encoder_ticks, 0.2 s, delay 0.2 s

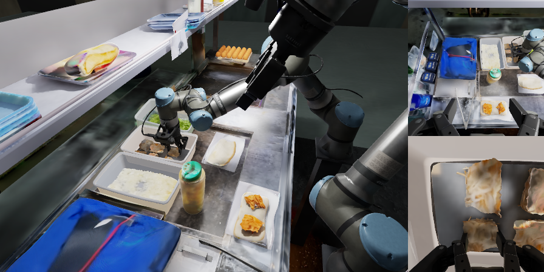R joints -57 -137 -67 -71 84 -60, 715 -29 2, 0 -11 -99, 100 5 0, 50. L joints -52 -61 -87 -100 74 34, 375 332 526, 49 -1 -87, 0 -100 2, 88. Camera 321 747 740, 25 -76 -60, -95 -31 0
1403,491,1290,1237,3004,1368,50,1459,1357,1062,907,2886,2434,88

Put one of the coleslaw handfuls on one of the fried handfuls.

1416,575,1223,1295,2991,1400,30,1459,1357,1062,907,2886,2434,88
